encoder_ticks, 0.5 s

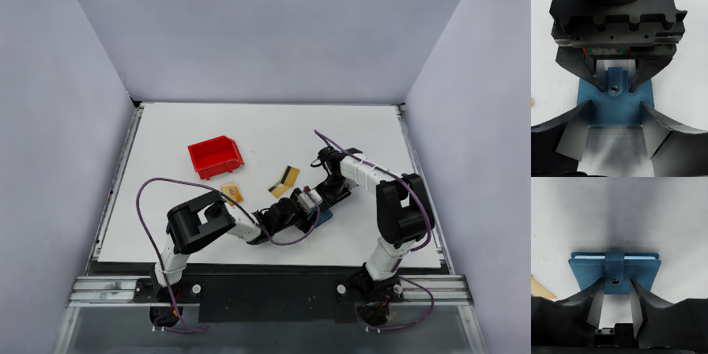R joints 18 102 65 -55 0 75, 269 -178 30, -1 0 -100, -83 -55 1, 32. L joints -63 118 52 46 -5 -2, 250 -147 33, 51 -79 -34, -84 -55 0, 60. Camera -164 9 946, 51 0 -86, 0 -100 0
2255,3204,2793,1422,2050,2902,32,1329,3387,2640,2566,1985,2022,60

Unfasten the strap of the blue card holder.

2253,3219,2785,1439,2046,2900,26,1326,3401,2651,2535,1976,2021,60
